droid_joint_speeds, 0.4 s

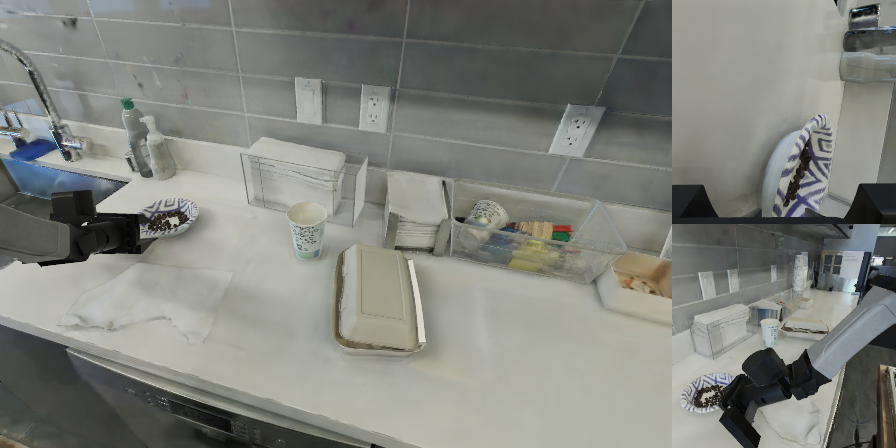R joints 31 126 74 19 10 -83, 524 229 37, 80 28 -53, 50 15 85, 38. Camera 53 -374 564, 75 24 -62, 32 -95 2

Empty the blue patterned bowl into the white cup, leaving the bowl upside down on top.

[0.01, 0.00, 0.00, -0.02, 0.03, 0.00, 0.49]
